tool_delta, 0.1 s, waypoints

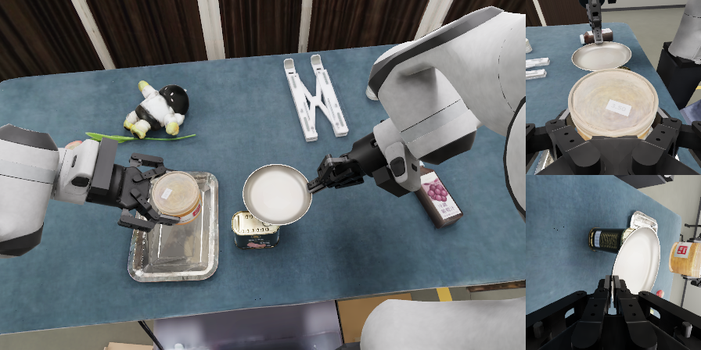R 102 686 359, -74 66 -14, -65 -75 -12, 3. L -168 662 320, 87 50 2, 1 2 -100, 80. Camera 824, -1 87 49, 100 1 0

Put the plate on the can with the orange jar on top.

R520519522502499500497 L500500498499500497460
